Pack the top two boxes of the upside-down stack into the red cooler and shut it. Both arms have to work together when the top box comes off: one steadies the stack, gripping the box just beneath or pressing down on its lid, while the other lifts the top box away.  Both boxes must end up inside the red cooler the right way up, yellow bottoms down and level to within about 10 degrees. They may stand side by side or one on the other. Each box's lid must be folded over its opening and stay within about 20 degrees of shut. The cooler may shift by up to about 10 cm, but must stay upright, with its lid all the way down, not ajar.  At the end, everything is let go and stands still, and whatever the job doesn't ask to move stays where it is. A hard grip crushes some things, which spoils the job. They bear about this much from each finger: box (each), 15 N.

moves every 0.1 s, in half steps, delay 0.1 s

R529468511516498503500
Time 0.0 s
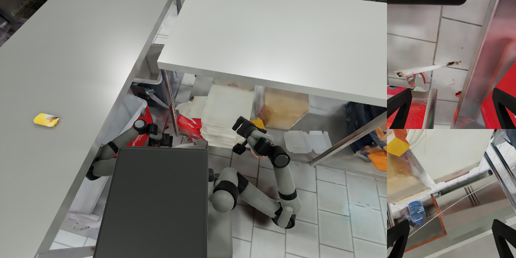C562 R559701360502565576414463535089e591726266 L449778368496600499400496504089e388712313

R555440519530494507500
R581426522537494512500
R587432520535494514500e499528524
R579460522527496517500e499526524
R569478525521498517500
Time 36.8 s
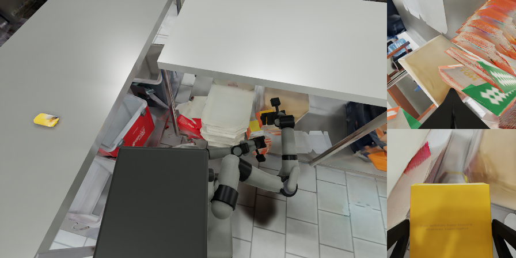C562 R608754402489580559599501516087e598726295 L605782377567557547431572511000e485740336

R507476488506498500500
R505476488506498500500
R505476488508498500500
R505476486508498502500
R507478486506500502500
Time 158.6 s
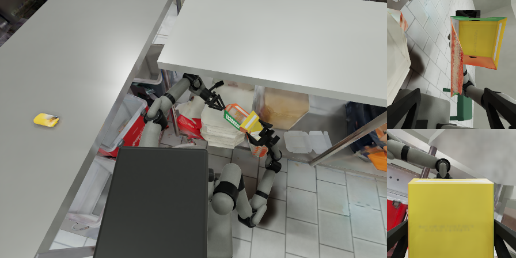C562 R570721370427453549566468568085e564763268 L538722395576534445506412453069e459683356

R469488524
R473490515
R477490513
R479492513
R481492511
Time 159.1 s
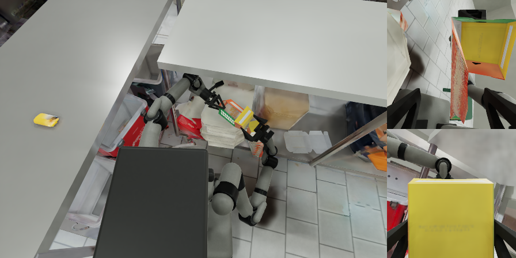C562 R564718375426454550566468568085e565763270 L538722395576534445506412453069e459683356

R481492511
R483494511
R483494511e512494501
R482494509e512494499
R486496505
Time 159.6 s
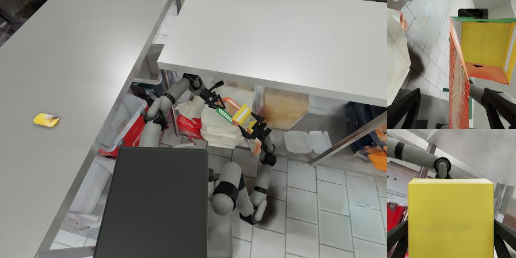C562 R561717377426455550566469569085e566763271 L538722395576534445506412453069e459683356

R492498500
R496498500
R496498500
R496500500
R496498500
R496498500
R496498500
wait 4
L500500500500500500495
L500500500500500500495
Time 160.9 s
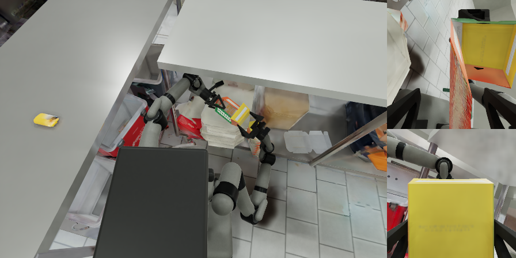C562 R560716378426455550565468569085e567763271 L538722395576534445506412453069e459683356

L500500500500500500494
L500500500500500500494
L500500500500500500494
L500500500500500500494
L500500500500500500494
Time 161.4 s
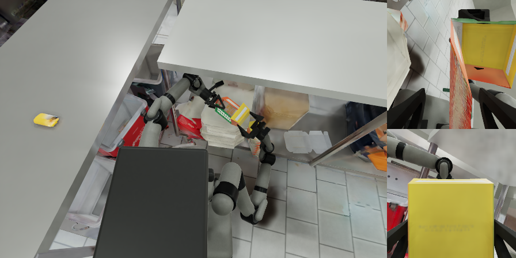C562 R560716378426455550565468569085e567763271 L538722395576534445506412453058e459683356

L500500500500500500494
L500500500500500500494
L500500500500500500494
L500500500500500500494
L500500500500500500494
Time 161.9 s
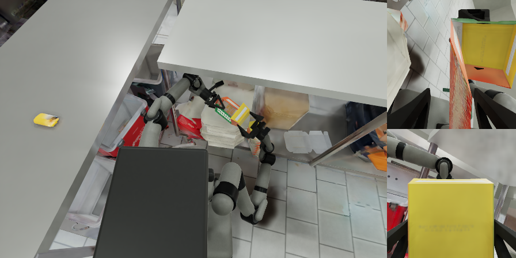C562 R560716378426455550565468569085e567763271 L538722395576534445506412453046e459683356

L500500500500500500494
L500500500500500500494
L500500500500500500494
L500500500500500500494
L500500500500500500494
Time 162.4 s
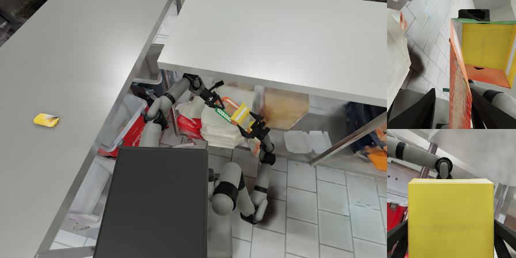C562 R560716378426455550565468569085e567763271 L538722395576534445506412453035e459683356

L500500500500500500494
L500500500500500500494
L500500500500500500494
L500500500500500500494
L500500500500500500494
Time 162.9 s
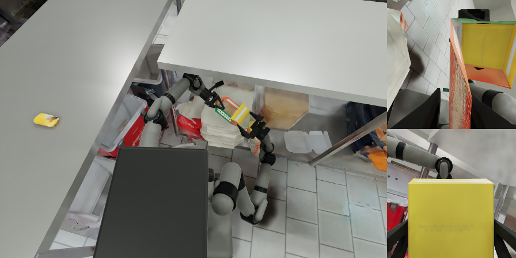C562 R560716378426455550565468569085e567763271 L538722395576534445506412453024e459683356

L500500500500500500494
L500500500500500500494
L500500500500500500494
L500500500500500500494
L500500500500500500495
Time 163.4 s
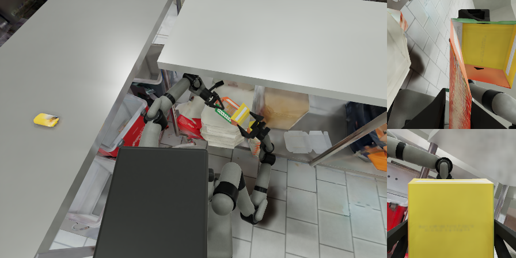C562 R560716378426455550565468569085e567763271 L538722395576534445506412453013e459683356

L500500500500500500495
hold
hold
hold
hold
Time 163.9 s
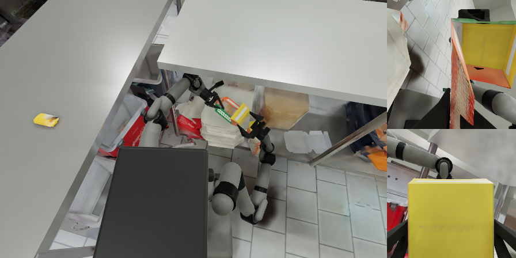C562 R560716378426455550565468569085e567763271 L538722395576534445506412453004e459683356

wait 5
L500500500500500500496
hold
hold
hold
hold
L500500500500500500507
hold
hold
hold
R500500500500500500514
R500500500500500500506
hold
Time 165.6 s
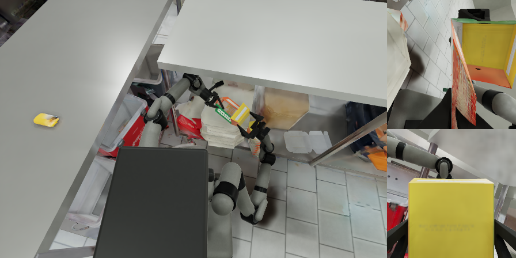C562 R560716378426455550565468569087e567763271 L538722395576534445506412453001e459683356

hold
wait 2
R513504487
R527506477
R537508470
R535512474
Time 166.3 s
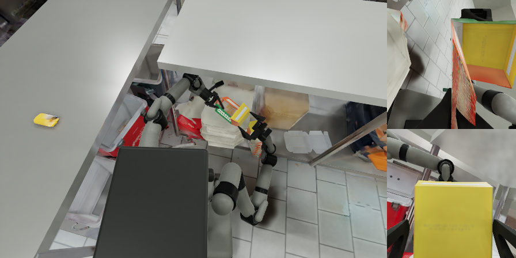C562 R562716375425455548564467569089e566762270 L538722395576534445506412453001e459683356

R529510479
R525508483
R521506485
R519506487
R517506487
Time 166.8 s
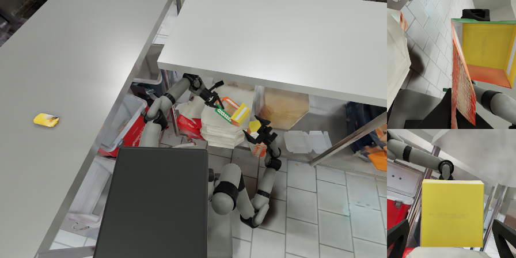C562 R567717371425456548564467569089e566762267 L538722395576534445506412453001e459683356

R517506489
R517506489
R515506489
R512504493
R506504496
